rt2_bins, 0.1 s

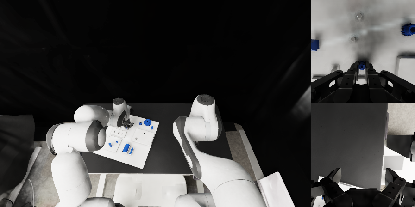R 334 -258 313, 0 0 -100, -100 3 0, 85. L 576 168 30, 0 0 -100, -33 -94 0, 12. Camera -62 -61 1132, 62 0 -79, -3 -100 -2

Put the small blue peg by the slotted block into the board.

0 128 128 128 128 128 128 0 128 128 131 128 128 128 254
